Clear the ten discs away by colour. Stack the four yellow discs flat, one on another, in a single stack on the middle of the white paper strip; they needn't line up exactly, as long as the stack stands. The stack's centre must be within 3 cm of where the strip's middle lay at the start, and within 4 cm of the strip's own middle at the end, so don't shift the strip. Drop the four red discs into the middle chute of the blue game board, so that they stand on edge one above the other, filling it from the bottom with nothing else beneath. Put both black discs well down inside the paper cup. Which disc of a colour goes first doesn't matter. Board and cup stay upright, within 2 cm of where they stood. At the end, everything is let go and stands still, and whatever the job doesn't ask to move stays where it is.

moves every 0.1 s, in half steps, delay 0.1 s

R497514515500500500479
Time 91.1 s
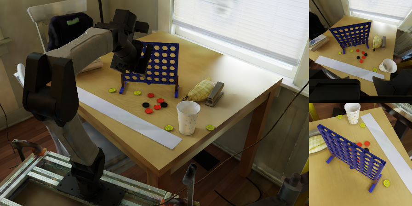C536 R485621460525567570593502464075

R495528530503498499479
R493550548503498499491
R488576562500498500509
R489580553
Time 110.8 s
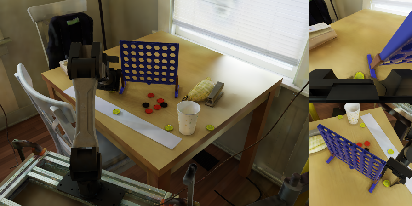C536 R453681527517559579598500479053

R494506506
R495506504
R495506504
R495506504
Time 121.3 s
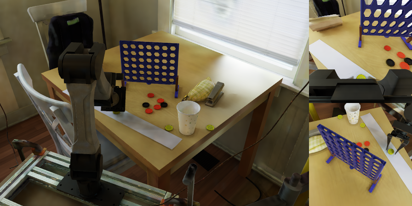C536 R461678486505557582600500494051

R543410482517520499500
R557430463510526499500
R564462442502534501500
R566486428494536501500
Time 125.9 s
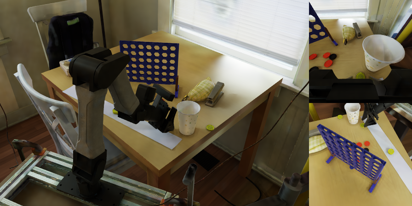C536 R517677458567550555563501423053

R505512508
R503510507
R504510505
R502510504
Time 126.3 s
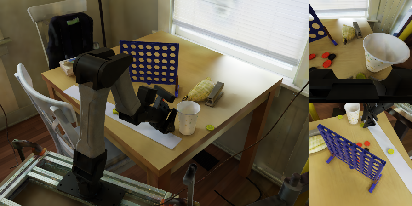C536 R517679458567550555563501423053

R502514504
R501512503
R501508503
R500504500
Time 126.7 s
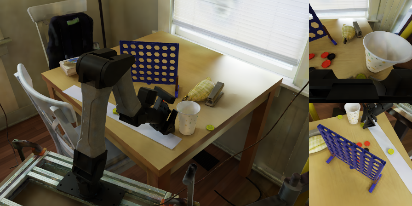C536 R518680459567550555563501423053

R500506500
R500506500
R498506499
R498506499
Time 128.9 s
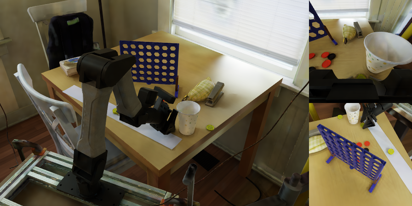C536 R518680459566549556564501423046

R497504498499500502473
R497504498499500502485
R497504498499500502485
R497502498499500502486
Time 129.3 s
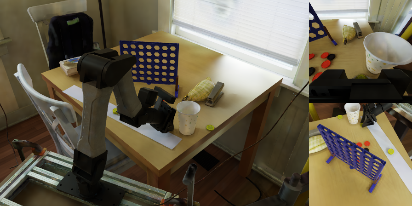C536 R518680459567549556564501423028

R498458503510500495490
R500412512520500487490
R492378512519494489490
R489352517518488488490
R456364524510474492490
R420390527501460496490
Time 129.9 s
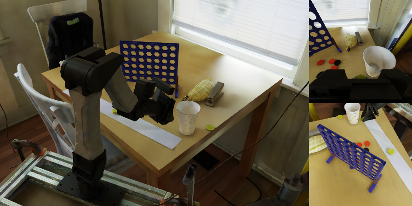C536 R517665460567542561566504425028

R398432529494456498490
R394462524491458499490
R400474521491462499490
R407478518494466498490
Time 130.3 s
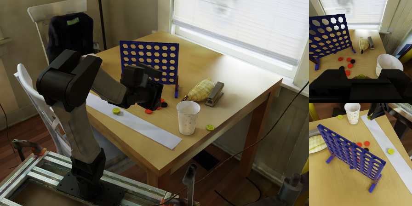C536 R503655464553543573580503440028

R409474522499466497490
R411472523502466497490
R441474517503476495490
R440480516503478495490
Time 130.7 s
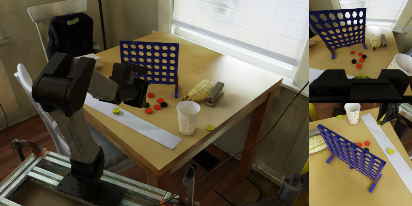C536 R487656468537548579590502457028

R433484518505476496490
R418488523505470496490
R413498524505468496490
R418510520505468496490
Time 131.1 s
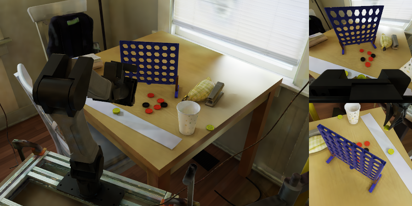C536 R477656470527549583595501468028

R427520517502470497490
R447514516504478498490
R466512516509482497490
R478508519512484496490
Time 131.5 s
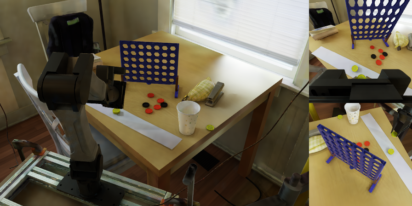C536 R466662471515553583598501482028

R482512517512486496490
R482506517512486496490
R482496520514488497490
R484490521516488498490
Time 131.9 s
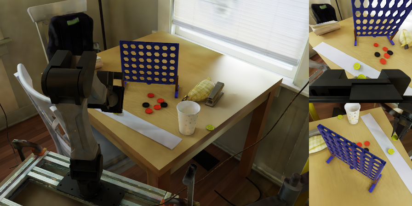C536 R464668471511555583599501486028

R487490520516490498490
R486492517514490497490
R487494516512492496490
R487492516512492496490
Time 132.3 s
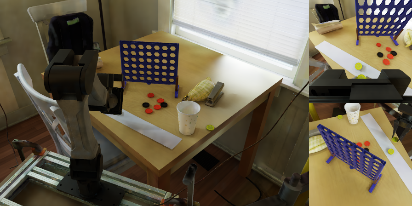C536 R463670472508554584599501490028

R490486515514494497490
R492482512514494497490
R494478513514496497490
R494478513512496496490
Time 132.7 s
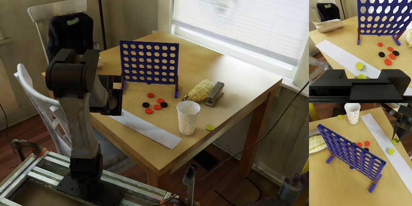C536 R462672472506554584600501492028

R495478511512496496490
R495480511511496498490
R496482509511498498490
R497484508508498498490
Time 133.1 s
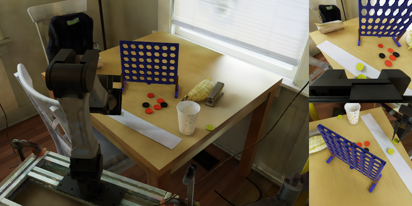C536 R461671473506552585600501493028

R498486506
R501490503
R502492501
R502494501
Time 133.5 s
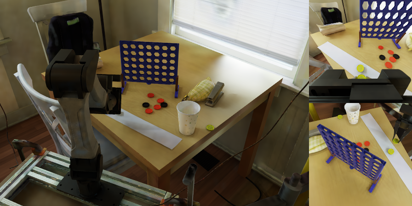C536 R461670474505550587600500494028

R500496500
hold
hold
hold
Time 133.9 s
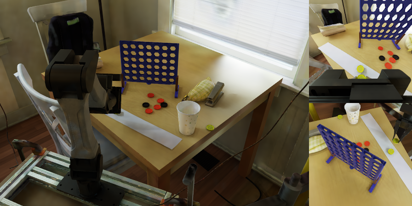C536 R461669474505549587600500494028

hold
R502508523
R502514542
R501516558
R501514560
R500506555
R499504545
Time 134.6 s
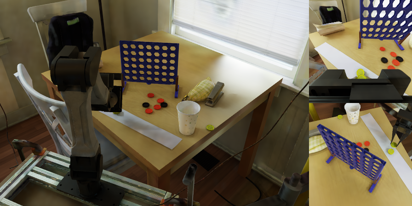C536 R461672480505551586600500494028

R499508535
R500514526
R500518522
R501516517
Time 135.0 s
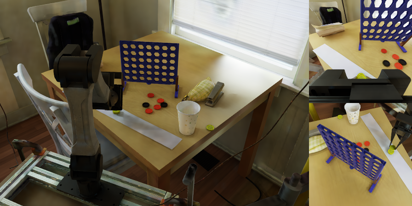C536 R461674484505550586600500494028

R501514517
R501512520
R501514517
R502512516
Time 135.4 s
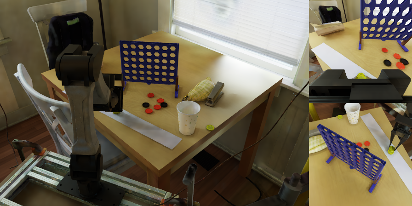C536 R461675484505550586600500494028

R500506514
R500504514
R501504513
R501506513
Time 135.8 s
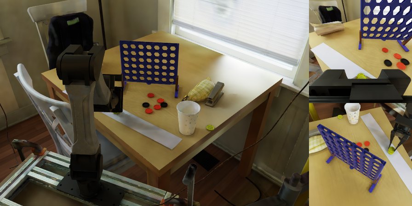C536 R461676484505549587600500494028

R500506512
R501504510
R500500507
R501498506
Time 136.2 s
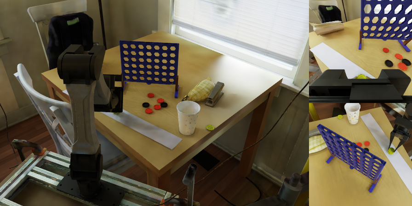C536 R461676485505550587600500494028

hold
hold
hold
hold
R501502498500498500517
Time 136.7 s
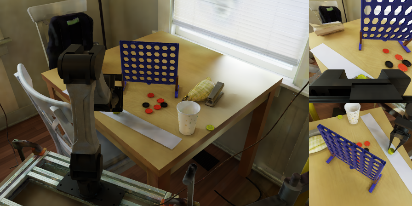C536 R461676486505549587600500494028

R501502498500498500517
R501502498500500500514
hold
hold
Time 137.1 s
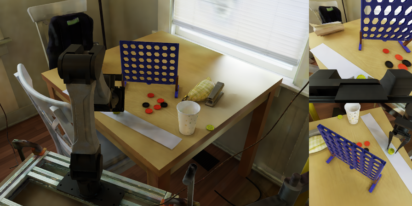C536 R461676486505549587600500494044

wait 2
R500466507508500498510
R500430514517500499510
R534408503512508503505
R567392489505518508500
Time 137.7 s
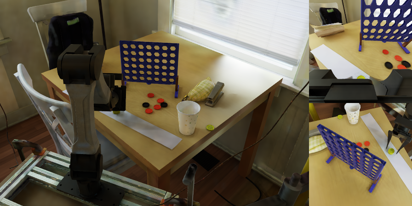C536 R461673487505547588600500494055

R586408482493522510500
R587436476484522513500
R573466469476518515500
R540494464474512514500
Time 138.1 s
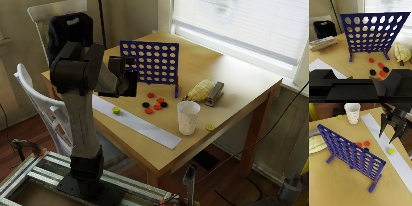C536 R476656488515543589598503482054

R542494465475512517500
R550484471477514516500
R565468478480516516500
R555470481487514513500
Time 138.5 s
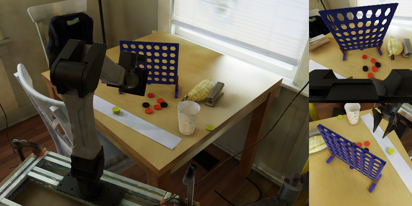C536 R488653485521553582596507472054

R551482481483514515500
R551496476478514519500
R565496478475516520500
R552500479480514516500
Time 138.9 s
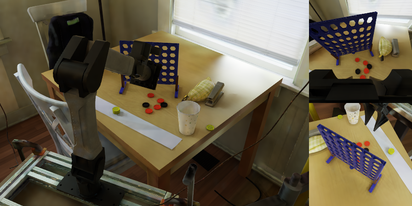C536 R499648485525558578592509463054

R551504476479516517500
R551508476478516519500
R564506482477518521500
R551504481482516517500
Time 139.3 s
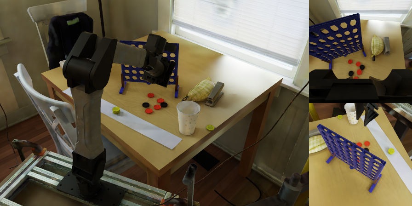C536 R509646484528563572589511455054

R553506477479518517500
R552510475478518519500
R568510480477522521500
R551512476481518518500
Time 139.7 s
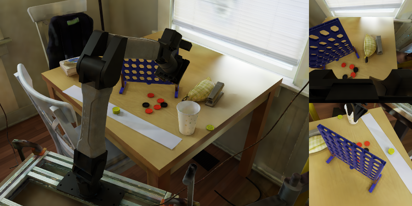C536 R521645485531569565584512447054

R553518470479520517500
R552522467477522521500
R568522473475524520500
R552520472479520517500
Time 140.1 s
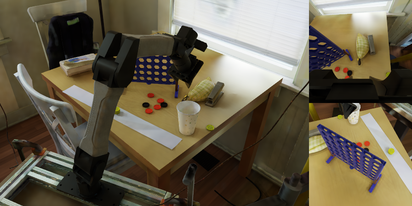C536 R533646484533575557577514438054

R550530461478522519500
R547538454475524520500
R558542459475526520500
R542536461479522517500
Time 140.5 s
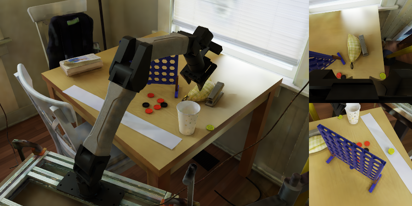C536 R544648482534581549570513430054

R534546448478524519500
R528552442476524522500
R537560443476528522500
R531572434474530521500
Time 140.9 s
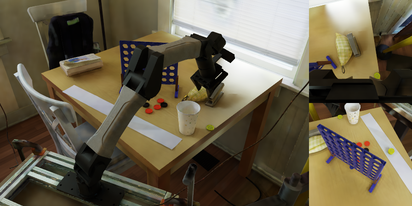C536 R553654478534586539561512422054

R515582422473532523500
R501576422473530523500
R497554443479522517500
R490550453483520515500
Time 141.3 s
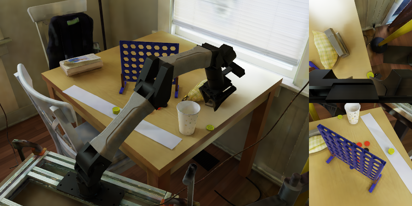C536 R559665469531592525549508413054

R488540459485518512500
R489534462486516510500
R491530463489516510500
R493526467490514508500
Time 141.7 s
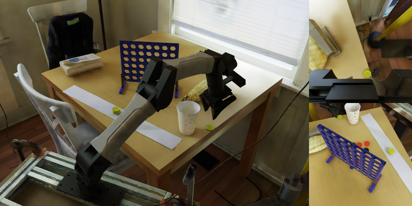C536 R558671465528594518542505410054

R492526468490512508500
R494520472491512506500
R495520475491510506500
R493522474491510506500
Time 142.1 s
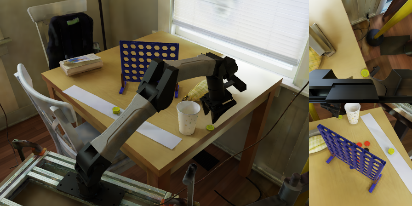C536 R557673462527595514538503408054

R493524474490510508500
R492524476492508509500
R493520478493506507500
R493514481494506506500
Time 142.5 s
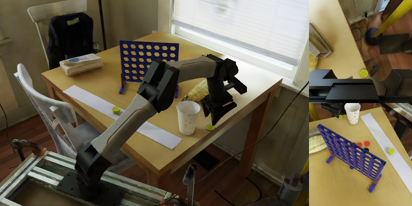C536 R557675461526596512536502407054

R492510483495504504500
R491510485495504504500
R493508486495504504500
R498498492
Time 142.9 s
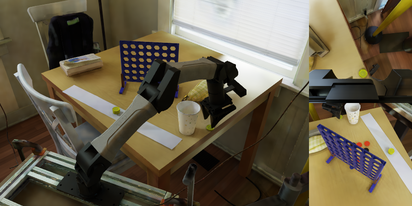C536 R556677460524596510535501406054

R500494493
R499494494
R499494497
R498494499
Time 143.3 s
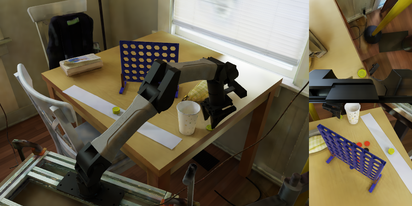C536 R557677459524597509534501406054

R497494501
R499494502
R501494503
R501494503
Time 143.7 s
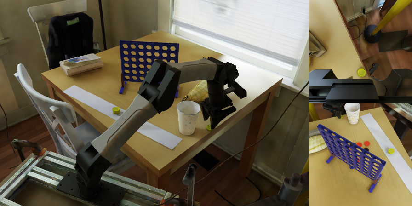C536 R556677459524597509534500406054

R501494503
R501494503
R501494503
R501494503
R502494501
R501494503
R502494501
R502494501
R502496501
R502494501
R504506501
R507514497
R507518497
R509522497
R508522498
R510522499
R507524497
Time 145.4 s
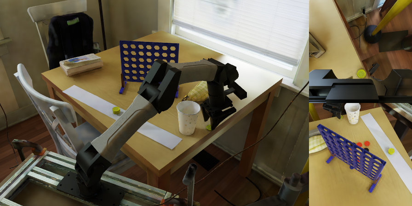C536 R557678459524597509534501406054

R504528498
R502530497
R504530498
R504534498
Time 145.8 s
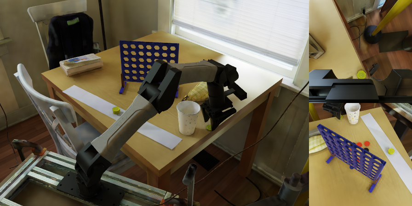C536 R557679459525596510534501406054

R502532497
R502530494
R501526496
R501524496
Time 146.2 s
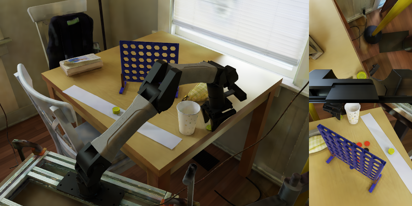C536 R557680459525596510534501406054

R502522497
R502520497
R501518496
R501518496
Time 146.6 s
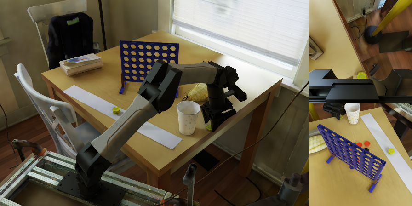C536 R558681459525596510533501406054

R498518496
R497514498
R497514498
R496514499
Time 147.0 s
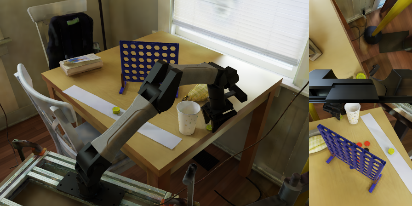C536 R558681459526596510533501406054

R497512498
R497512498
R497510498
R497510498
R497510498
R497510498
R497508498
R497508498
R497508498
R497508498499500502460
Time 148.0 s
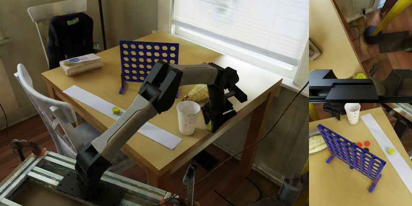C536 R558682458525596510534501406054

R497508498499500502460
R498508492494502501472
R493502496496502502485
R494502494496502502485
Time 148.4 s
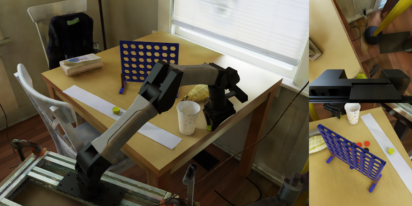C536 R559682459525596511534502406028

R494502494496502502485
R503458502502502494490
R511412509509502487490
R510376499509498487490
R511342490508494488490
R510346495509494487490
R506326483510486485490
